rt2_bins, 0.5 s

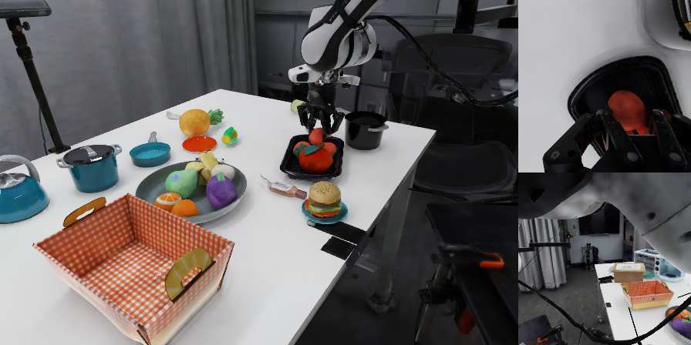R 425 -535 39, 1 2 -100, -84 55 0, 42. Camera 464 398 458, 12 -86 -49, -99 -13 -3

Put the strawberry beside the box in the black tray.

0 128 127 127 128 128 128 248
